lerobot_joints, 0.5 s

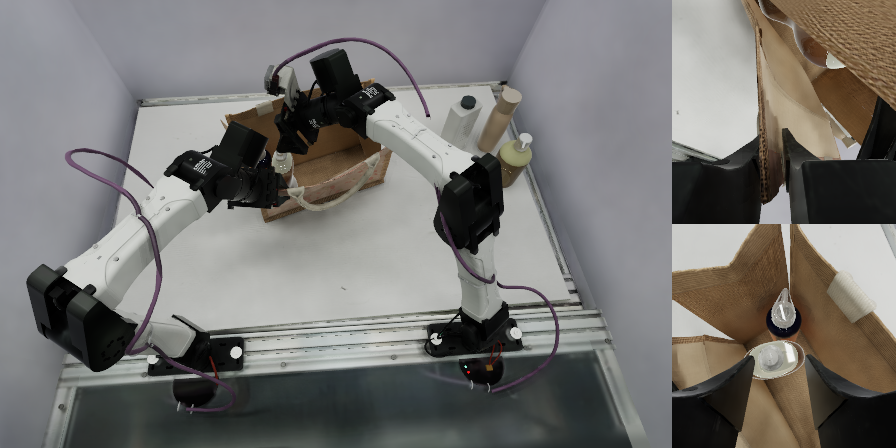R joints 35 121 116 -32 -35 -23, 410 91 228, 20 85 -48, 97 -22 0, 51. L joints -33 80 73 -55 -4 -112, 286 95 197, 43 -20 -88, 88 -13 46, 10. Camera -142 7 866, 46 -3 -89, -7 -100 -1
{"right_j1.pos": 35.0, "right_j2.pos": 120.7, "right_j3.pos": 116.2, "right_j4.pos": -31.8, "right_j5.pos": -35.4, "right_j6.pos": -23.5, "right_grip.pos": 58, "left_j1.pos": -33.0, "left_j2.pos": 80.0, "left_j3.pos": 73.1, "left_j4.pos": -54.8, "left_j5.pos": -4.1, "left_j6.pos": -111.5, "left_grip.pos": 11}

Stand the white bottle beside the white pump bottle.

{"right_j1.pos": 35.0, "right_j2.pos": 120.9, "right_j3.pos": 115.0, "right_j4.pos": -31.1, "right_j5.pos": -37.5, "right_j6.pos": -24.3, "right_grip.pos": 59, "left_j1.pos": -33.0, "left_j2.pos": 80.0, "left_j3.pos": 73.1, "left_j4.pos": -54.8, "left_j5.pos": -4.1, "left_j6.pos": -111.5, "left_grip.pos": 0}
